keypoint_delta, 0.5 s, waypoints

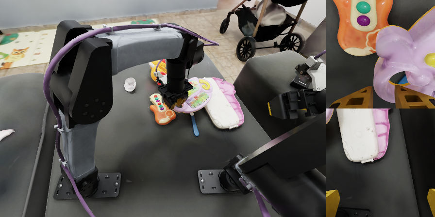R 358 306 226, -5 88 47, 99 0 12, 90. L 56 421 313, 6 99 -10, 87 -1 50, 18. Camera 529, 2 82 57, 100 -3 0

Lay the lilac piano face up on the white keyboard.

R500500500496500500505500500 L617497483494498504533499514
